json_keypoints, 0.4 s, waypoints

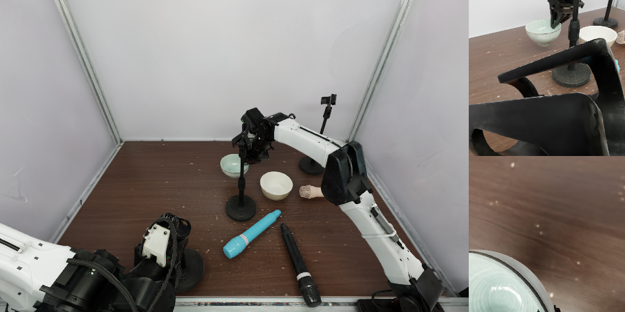R 481 -43 86, 33 29 -90, 25 -94 -21, 7. L 110 134 159, 87 -36 -34, -40 -91 -6, 25. Camera -172 6 645, 78 0 -63, 0 -100 0
{"right": {"points": [442.0, -77.9, 193.9, 478.1, -30.5, 88.9, 484.7, -55.7, 83.2]}, "left": {"points": [5.4, 177.7, 199.3, 100.8, 113.8, 157.8, 118.9, 155.0, 160.4]}}

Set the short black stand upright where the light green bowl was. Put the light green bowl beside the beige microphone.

{"right": {"points": [439.2, -80.1, 196.2, 475.2, -35.8, 90.2, 480.2, -54.7, 85.9]}, "left": {"points": [5.3, 174.9, 227.2, 108.0, 122.6, 192.4, 115.6, 141.1, 192.6]}}
